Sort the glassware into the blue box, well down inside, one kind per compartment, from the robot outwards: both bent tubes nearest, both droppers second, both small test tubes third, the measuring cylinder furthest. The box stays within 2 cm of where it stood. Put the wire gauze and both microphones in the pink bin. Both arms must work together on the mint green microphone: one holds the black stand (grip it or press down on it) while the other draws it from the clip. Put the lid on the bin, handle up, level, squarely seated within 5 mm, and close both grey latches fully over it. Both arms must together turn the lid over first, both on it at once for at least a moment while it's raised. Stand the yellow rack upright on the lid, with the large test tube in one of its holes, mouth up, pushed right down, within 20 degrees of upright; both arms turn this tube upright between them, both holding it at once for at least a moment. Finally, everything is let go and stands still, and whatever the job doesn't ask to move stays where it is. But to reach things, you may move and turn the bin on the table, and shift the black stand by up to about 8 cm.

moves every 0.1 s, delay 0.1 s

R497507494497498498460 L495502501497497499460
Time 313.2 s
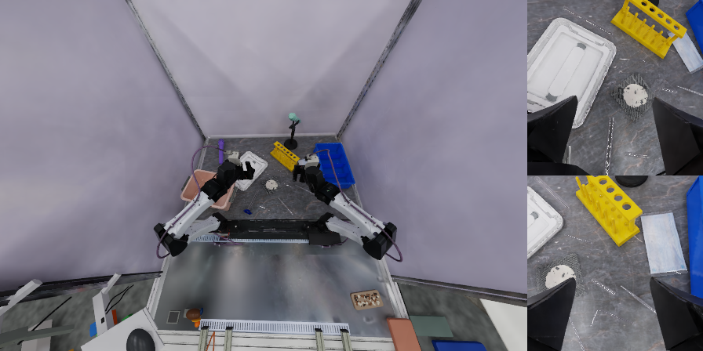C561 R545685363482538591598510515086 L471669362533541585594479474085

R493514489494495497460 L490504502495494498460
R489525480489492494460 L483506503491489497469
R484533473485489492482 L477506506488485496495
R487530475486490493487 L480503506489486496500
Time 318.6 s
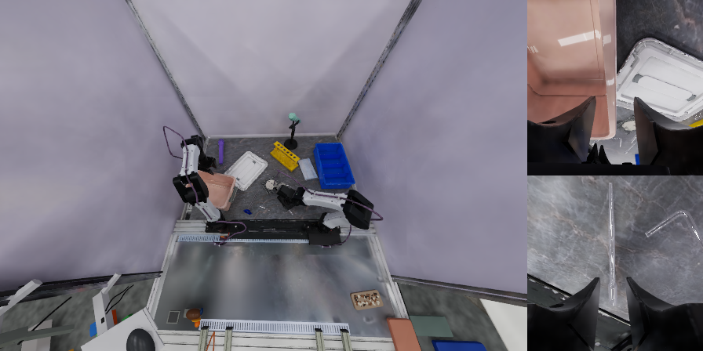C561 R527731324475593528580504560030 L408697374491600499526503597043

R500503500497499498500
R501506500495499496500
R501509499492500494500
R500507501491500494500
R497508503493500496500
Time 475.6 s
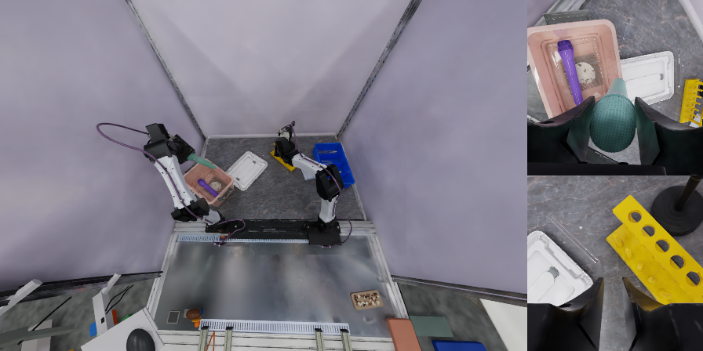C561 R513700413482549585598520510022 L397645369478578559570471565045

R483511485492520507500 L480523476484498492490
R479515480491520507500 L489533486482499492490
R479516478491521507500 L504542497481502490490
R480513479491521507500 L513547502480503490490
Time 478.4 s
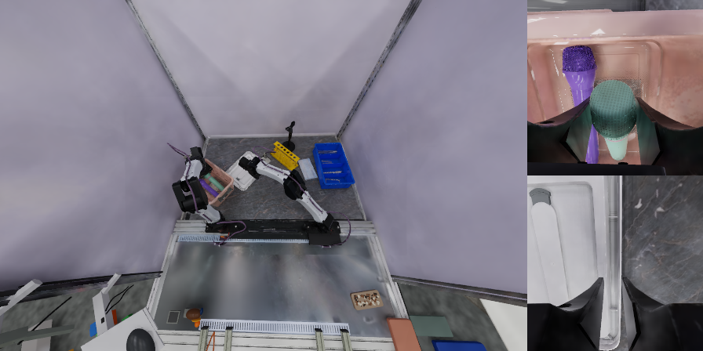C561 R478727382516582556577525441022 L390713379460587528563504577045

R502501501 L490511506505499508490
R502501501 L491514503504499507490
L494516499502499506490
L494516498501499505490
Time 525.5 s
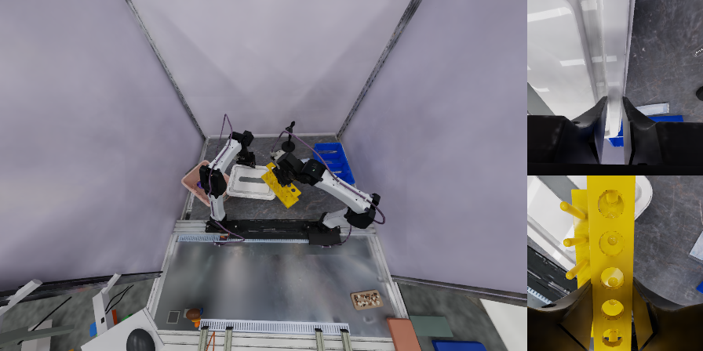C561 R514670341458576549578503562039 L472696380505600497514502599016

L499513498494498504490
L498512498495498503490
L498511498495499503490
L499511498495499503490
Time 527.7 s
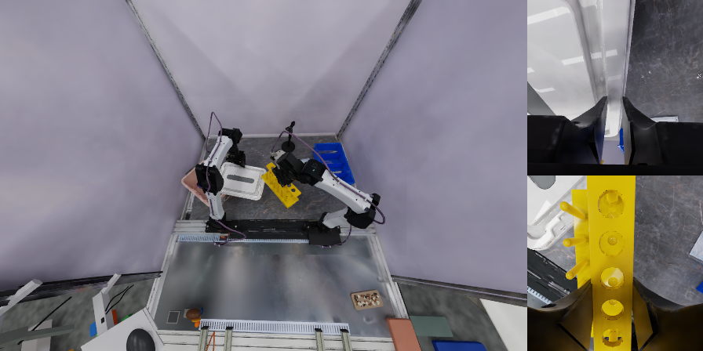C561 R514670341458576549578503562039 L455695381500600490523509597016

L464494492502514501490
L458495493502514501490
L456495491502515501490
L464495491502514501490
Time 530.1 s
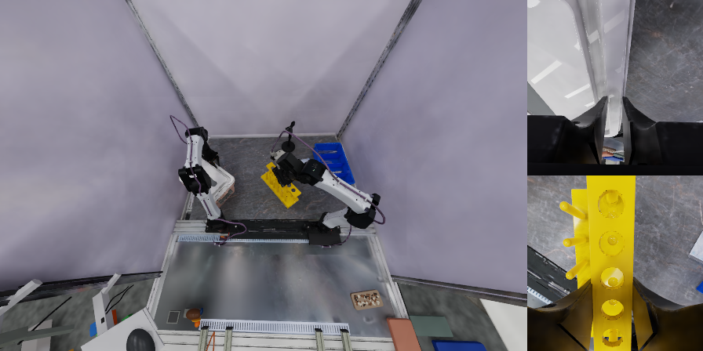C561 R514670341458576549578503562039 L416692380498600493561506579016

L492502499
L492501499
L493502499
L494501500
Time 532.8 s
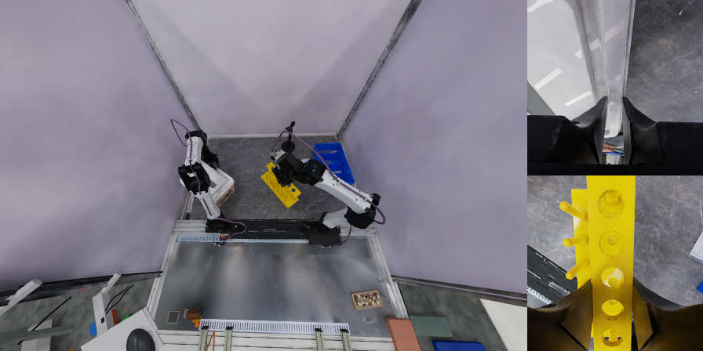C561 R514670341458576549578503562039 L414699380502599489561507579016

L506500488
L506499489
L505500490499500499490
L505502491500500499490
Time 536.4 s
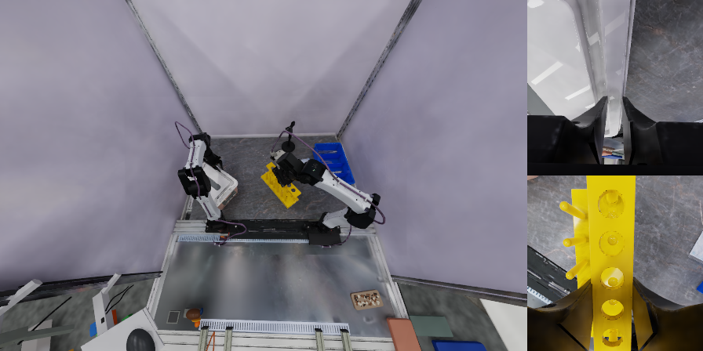C561 R514670341458576549578503562039 L420700378503600494561503579016

L526498510502495493490
L527497510502494493490
L526497511502494493490
L524497510502495493490
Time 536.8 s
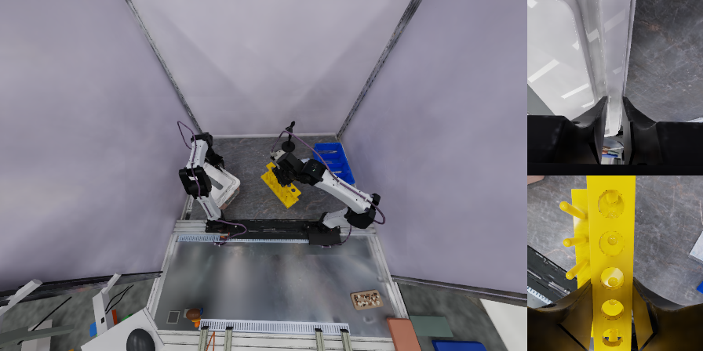C561 R514670341458576549578503562039 L423700378504600494559502581016

L520497510502496493490
L516498509502496494490
L514498508502497494490
L514498508502497494490
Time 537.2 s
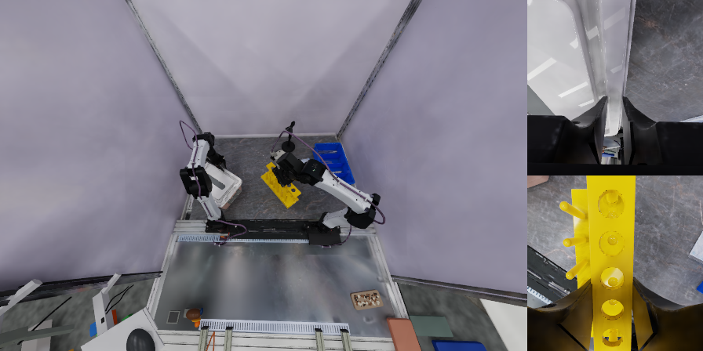C561 R514670341458576549578503562039 L425700379505600494558502582016

L514498508502497494490
L514497508502497494490
L513498508502498494490
L510498507502499495490
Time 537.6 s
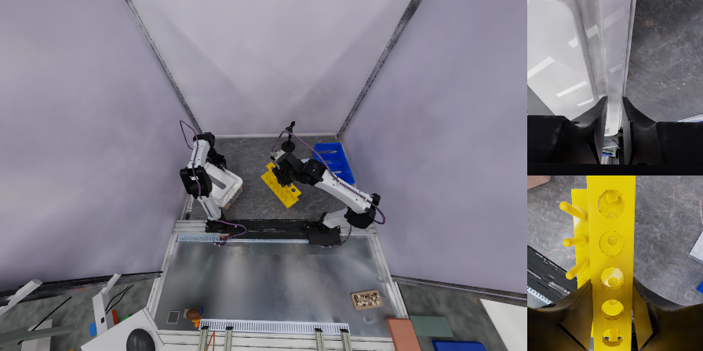C561 R514670341458576549578503562039 L426700379506600495556501583016

L507498506502499496490
L504498506502500497490
L503498505
L501498505
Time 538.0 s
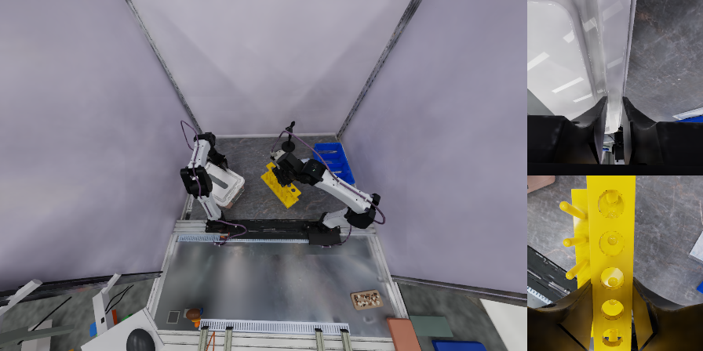C561 R514670341458576549578503562039 L428700379510599495555499584016

L499498504
L498498504
L498498503
L498498503
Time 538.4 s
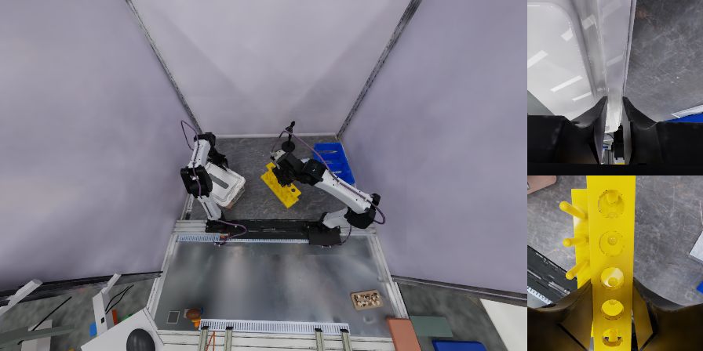C561 R514670341458576549578503562039 L429700380511599495555498584016

L497499503
L497499502
L497500501
L496501501
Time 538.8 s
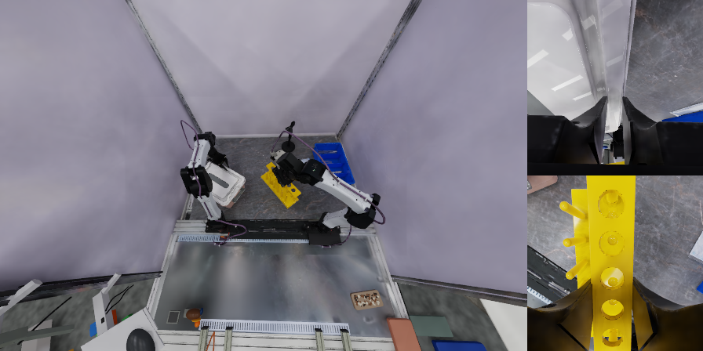C561 R514670341458576549578503562039 L429699380512599496555497584016

L496501501
L496501501
L496501501
L497501501
L497501501
L502501501500499502490
L508501501499497502490
L514501501499495501490
L518500501498493501490
L524500500498490500490
L528500498497487499490
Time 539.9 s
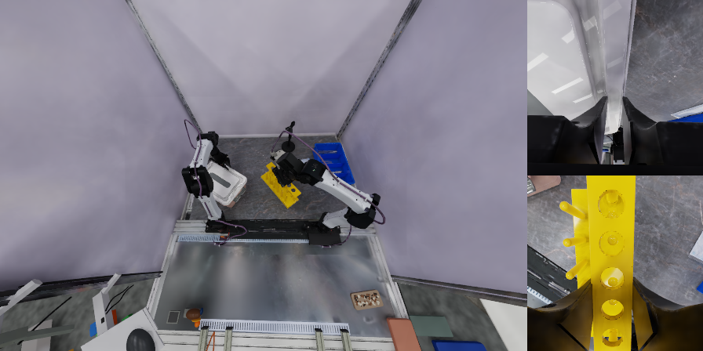C561 R514670341458576549578503562039 L433699381510599497555497583016

L531500496496485499490
L532500494496484498490
L532500492495483498490
L532500490495483498490
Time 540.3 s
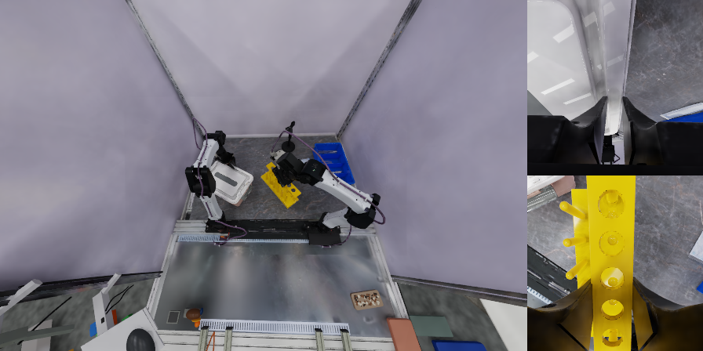C561 R514670341458576549578503562039 L442699383509600499550496587016

L532500488494482498490
L532500486494482498490
L531500485493482498490
L530500484493482498490
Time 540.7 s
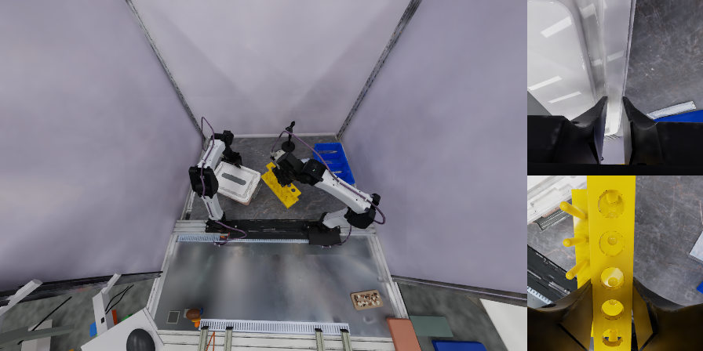C561 R514670341458576549578503562039 L451699384510600500541496591016

L530499485493482498490
L529499484493482498490
L527499484493483499490
L523500484492484499490
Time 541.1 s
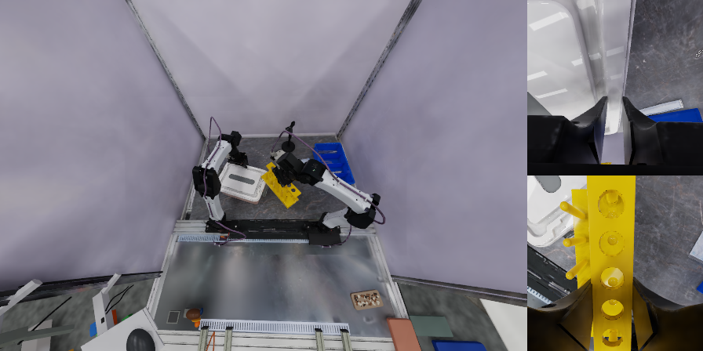C561 R514670341458576549578503562039 L461699383511599501531495595016

L515500485492486499490
L511500486492487500490
L508500486492489500490
L509500486492490500490
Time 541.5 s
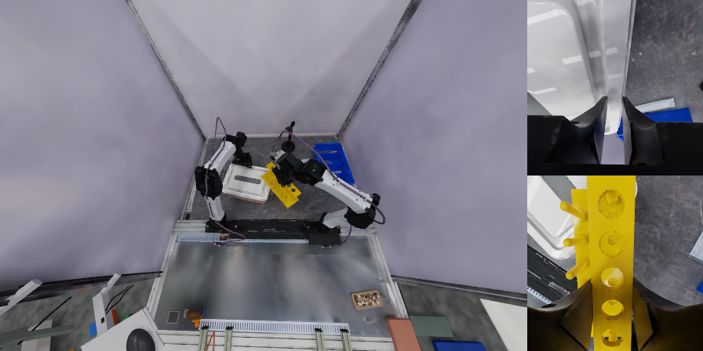C561 R514670341458576549578503562039 L467699382511599502523496597016

L508500487492491500490
L507500487492491500490
L507501487492492500490
L507501486492492500490
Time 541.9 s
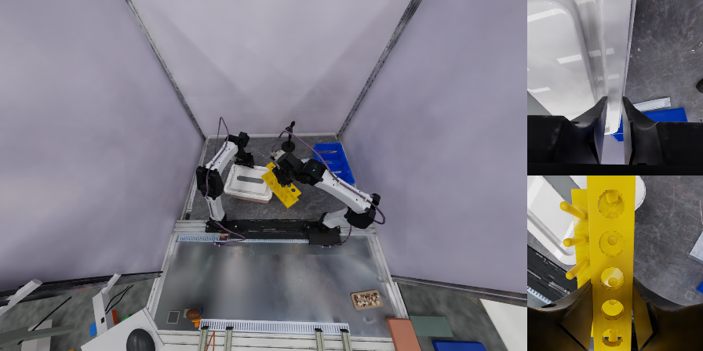C561 R514670341458576549578503562039 L470699382512599502519496598016

L504501486492493500490
L502501487492494501490
L499501487492494501490
L498501487493495501490
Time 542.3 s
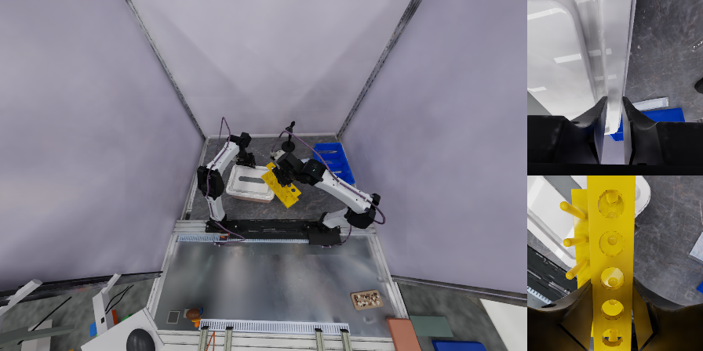C561 R514670341458576549578503562039 L472699382512599502516497599016

L497501486493495501490
L497501486493496501490
L497501487493496501490
L497500488494497500490
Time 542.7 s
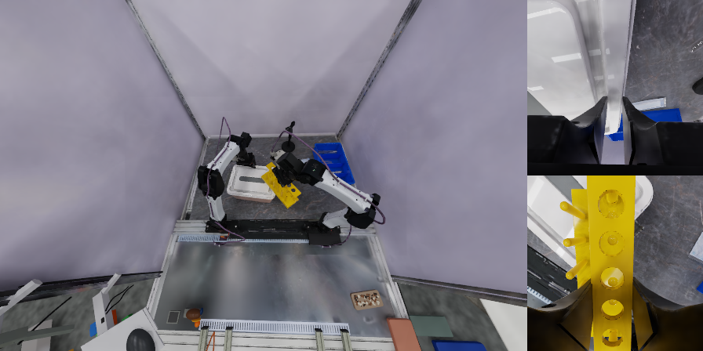C561 R514670341458576549578503562039 L472699382512599501514497599016

L497500489494498500490
L498500490495500500490
L498500492496501500490
L498500494
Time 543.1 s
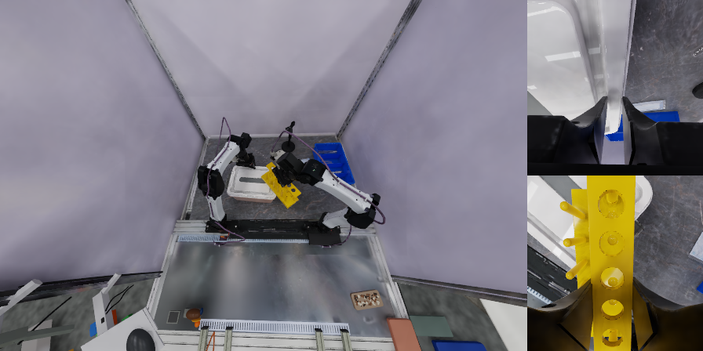C561 R514670341458576549578503562039 L472699380512599498511500599016

L499500496
L499500498
hold
hold
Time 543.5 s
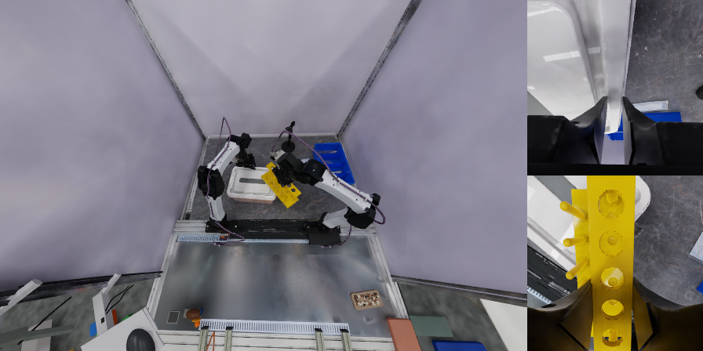C561 R514670341458576549578503562039 L472699379512599496511503599016

hold
hold
hold
hold
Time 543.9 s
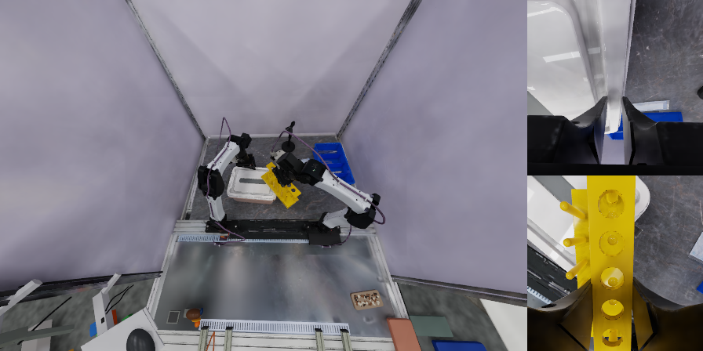C561 R514670341458576549578503562039 L472699379512599495512503599016

hold
L499501502
hold
L500501501502500501490
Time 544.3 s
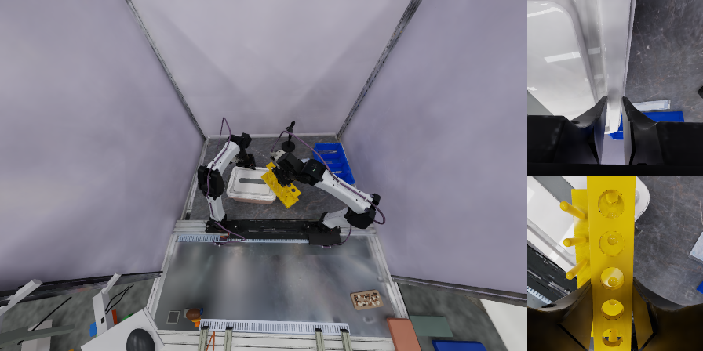C561 R514670341458576549578503562039 L472699379512599495512503599016

L501501501503499501490
L501502501505499502490
L501502501506499502490
L501503501506498502490
L501500501507498501490
L500501501507497501490
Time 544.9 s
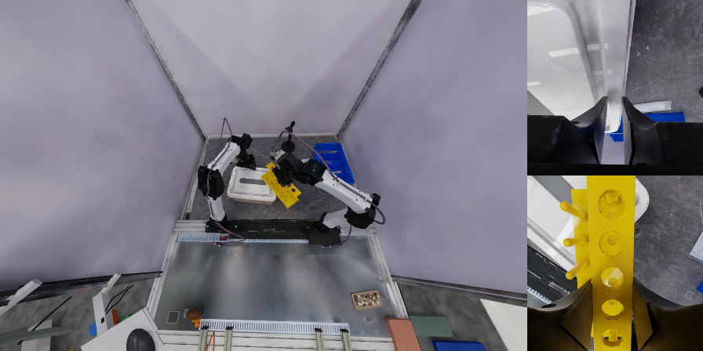C561 R514670341458576549578503562039 L473700378511599497513502599016

L501502502507498500490
L500502502505498500490
L500502502504498501490
L500501502503497501490
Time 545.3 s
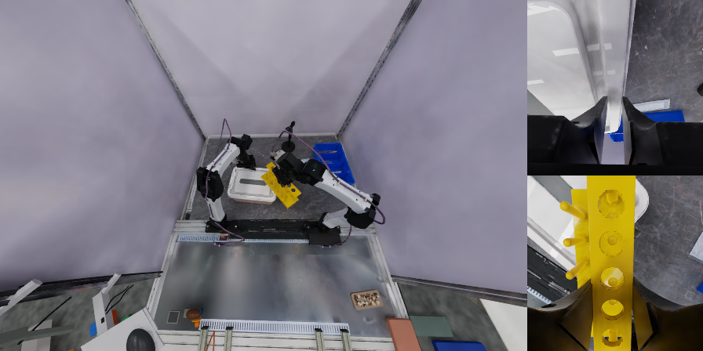C561 R514670341458576549578503562039 L473700378511599500513499599016

L500501501503497501490
L500501502503498501490
L500502501503498501490
L499502501502498501490
L499502502
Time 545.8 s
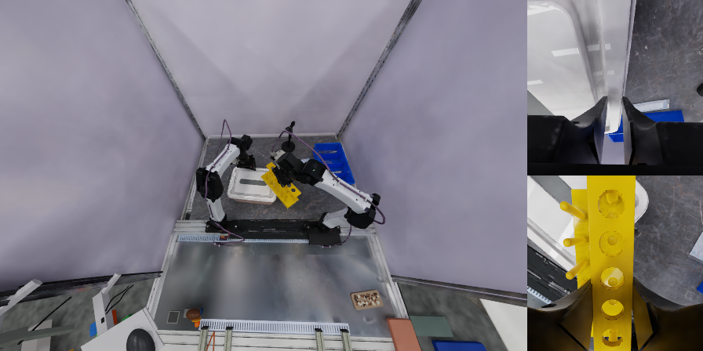C561 R514670341458576549578503562039 L473700378511599501512498599016

L499502503
L499501503
L499501503
L499501503
L499501503
L500498500499500500514
L501494497497500499509
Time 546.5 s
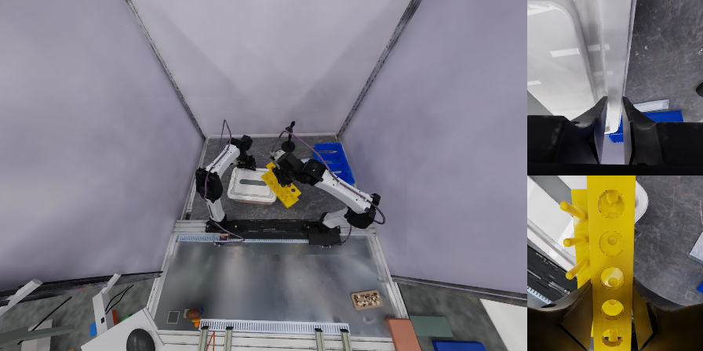C561 R514670341458576549578503562039 L473700377511599501512497599016

L501494497498500499508
L501495495497501498500
L501482496497502498500
L501468495497502498500
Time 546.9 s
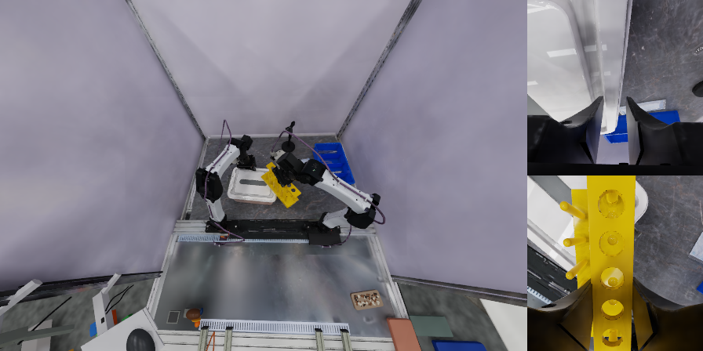C561 R514670341458576549578503562039 L473700378511599503510496599025

L496456492500506497540
L490452488502510496540
L487467483500511497540
L481473481504516495514
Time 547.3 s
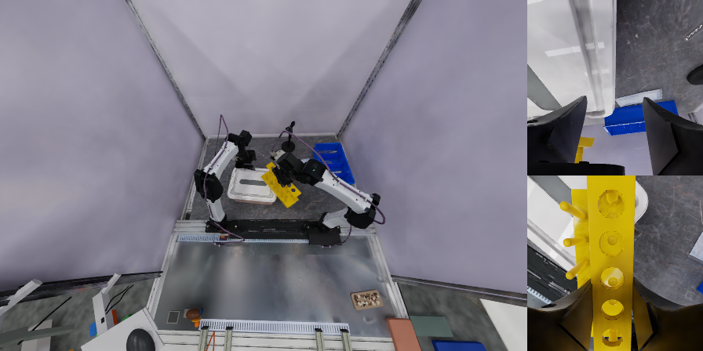C561 R514670341458576549578503562039 L473691379512599505513493599065

L476476482509519492509
L471481482512523490500
L472486483514526489500
L476489488516528488500
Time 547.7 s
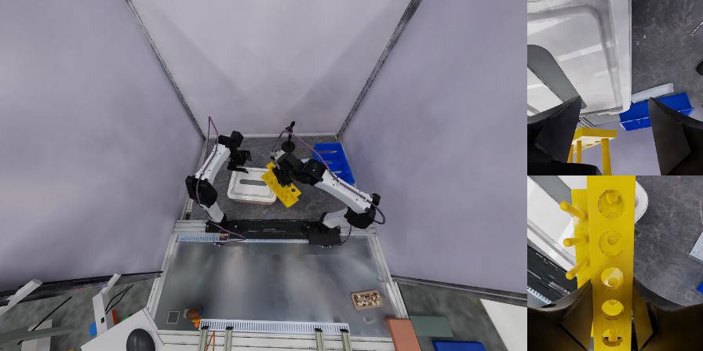C561 R514670341458576549578503562039 L464687374515598509525487596076

L479491491517530488500
L481491491518530488500
L481489492519531487500
L481488491520531487500
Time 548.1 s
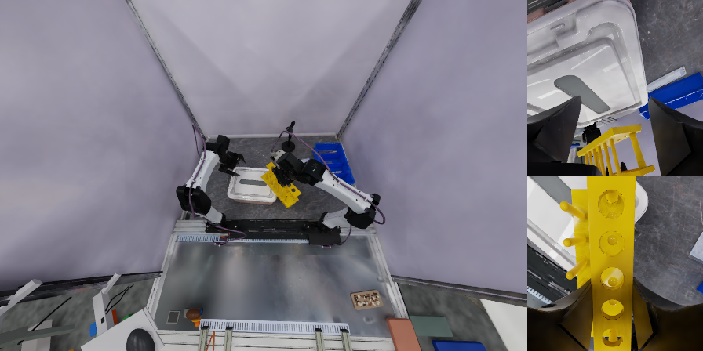C561 R514670341458576549578503562039 L455687370524596517541474587076

L481488490521532487500
R489501505 L481488490521532487500
R477502510 L482488489521532487500
R464503515 L485488490520530488500
